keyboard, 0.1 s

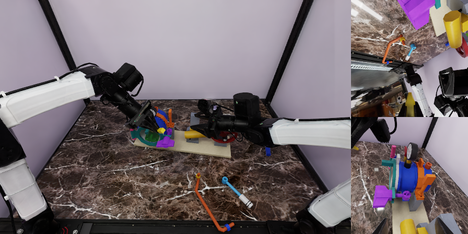R 66 429 480, -87 27 41, 34 -27 90, 52. L -74 405 415, 68 71 -18, 55 -33 77, 9. Camera 634, -1 65 76, 100 2 0

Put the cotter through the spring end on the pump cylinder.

R> a11 r4 s7 i1 q1 j1 L> a7 f3 w2 k1 q1 l2 x9
